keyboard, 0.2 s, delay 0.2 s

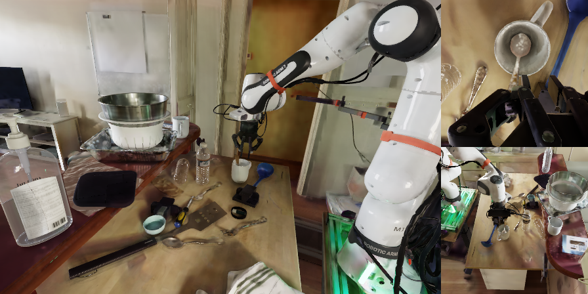R 134 390 867, -1 100 2, 97 1 -24, 26. Camera 544, 2 38 92, 100 -6 0

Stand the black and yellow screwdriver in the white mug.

> a34 f6 s41 i1 x1
